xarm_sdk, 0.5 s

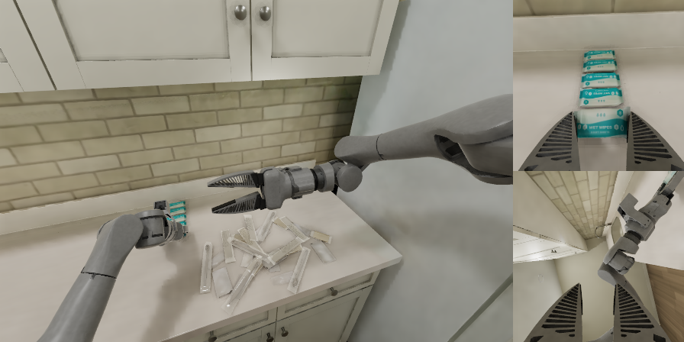R 443 122 353, -26 96 -2, -23 -8 -97, 57. L 631 355 30, 64 21 -74, 30 -95 0, 89. Base. Camera 52 22 651, 86 1 -50, 1 -100 -1
right.set_servo_cartesian([442.5, 122.0, 352.7, -91.3, 14.0, 14.9])
right.set_gripper_position(401)
left.set_servo_cartesian([630.6, 355.1, 30.3, -179.7, -42.0, 17.4])
left.set_gripper_position(630)
base.move(0.0, 0.0, 0.0)

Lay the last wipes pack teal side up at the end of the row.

right.set_servo_cartesian([442.6, 122.0, 352.4, -91.4, 14.1, 14.8])
right.set_gripper_position(411)
left.set_servo_cartesian([633.9, 355.9, 24.4, -179.7, -42.0, 17.4])
left.set_gripper_position(589)
